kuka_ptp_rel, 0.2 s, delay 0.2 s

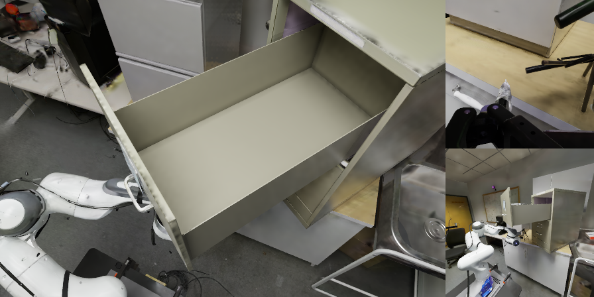R joints -103 -65 86 -152 142 85 60, 581 -15 131, 82 49 -30, 53 -84 10, 83. Camera 114 -339 1104, 50 23 -83, 44 -90 1

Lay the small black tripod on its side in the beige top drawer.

PTP_REL {A1 -5.98, A2 0.33, A3 1.55, A4 1.28, A5 0.19, A6 -5.67, A7 -0.73}
GRIP(83.2)
